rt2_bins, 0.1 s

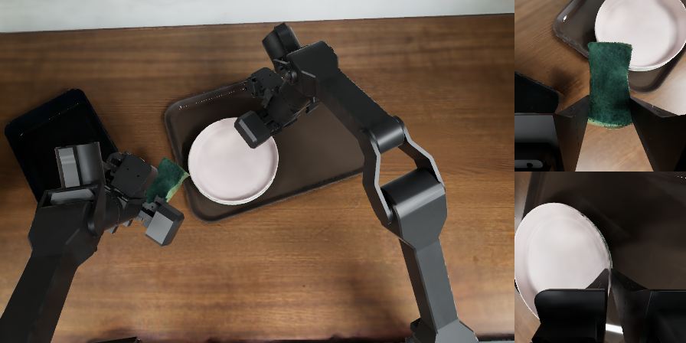R 443 9 49, 0 37 -93, 61 -73 -30, 1. L 295 227 102, 45 -24 -86, -57 -82 -6, 39. Camera 67 26 791, 36 1 -93, -4 -100 -2

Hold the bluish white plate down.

0 129 117 128 128 128 117 255 133 138 128 127 127 143 171
